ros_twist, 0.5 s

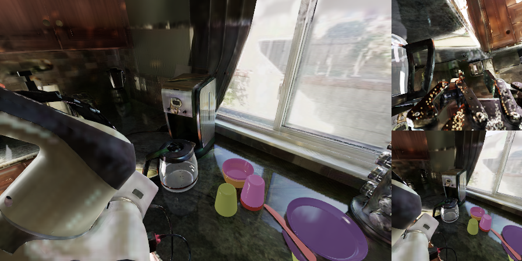R 282 0 139, 21 87 -44, -92 33 22, 38. Camera 234 -399 491, 60 65 -47, 72 -69 -4

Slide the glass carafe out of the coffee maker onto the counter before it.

twist: {linear: {x: 0.000, y: 0.001, z: 0.000}, angular: {x: 0.00, y: 0.00, z: 0.00}}
gripper: {position: 0.038}
